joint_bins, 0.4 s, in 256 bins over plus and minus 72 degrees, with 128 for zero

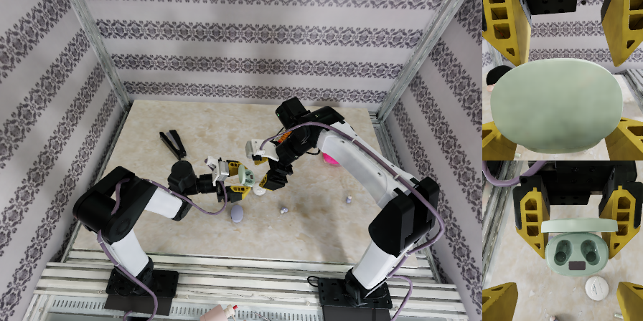R joints 32 101 97 -70 -35 -63, 265 -23 226, -12 60 -79, 98 17 -2, 70. L joints -24 99 27 76 54 -3, 266 19 185, 16 -99 3, -99 -16 -1, 58. Camera -122 17 837, 57 2 -82, 5 -100 1

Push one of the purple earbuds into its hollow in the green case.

128 128 127 129 127 128 191 128 128 128 128 128 128 139
